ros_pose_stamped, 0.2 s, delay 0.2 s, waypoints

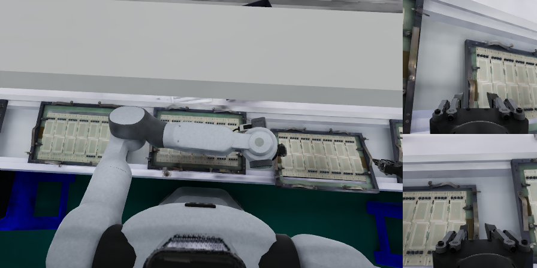R 291 -627 107, 41 -1 -91, -1 -100 0, 31. L 296 -262 98, 10 -42 -90, 12 -90 43, 44. Camera 123 -2 1022, 25 1 -97, 5 -100 0
right_pose: {position: {x: 0.2906, y: -0.6266, z: 0.1065}, orientation: {x: 0.978, y: -0.004, z: 0.209, w: 0.002}}
right_gripper: {position: 0.0306}
left_pose: {position: {x: 0.2963, y: -0.2622, z: 0.0982}, orientation: {x: 0.973, y: 0.068, z: 0.038, w: 0.217}}
left_gripper: {position: 0.0440}

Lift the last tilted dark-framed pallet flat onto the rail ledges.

right_pose: {position: {x: 0.2924, y: -0.6240, z: 0.0987}, orientation: {x: 0.978, y: -0.003, z: 0.210, w: 0.000}}
right_gripper: {position: 0.0292}
left_pose: {position: {x: 0.2950, y: -0.2640, z: 0.0911}, orientation: {x: 0.973, y: 0.067, z: 0.039, w: 0.217}}
left_gripper: {position: 0.0447}
